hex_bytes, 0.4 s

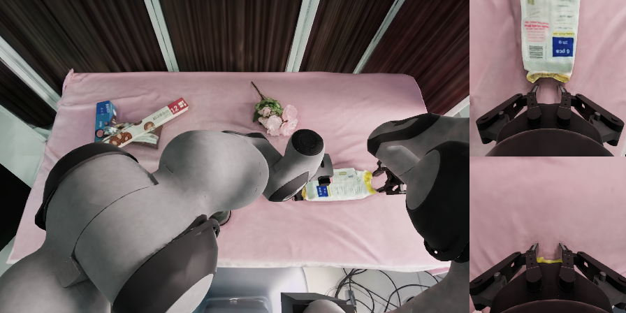R 462 835 277, -9 100 -1, 6 -1 -100, 45. L 175 834 260, 8 100 1, 6 0 -100, 45. Camera 855, -2 91 41, 100 2 0

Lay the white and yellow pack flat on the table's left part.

7F88018008008008007878048017FD800800800787
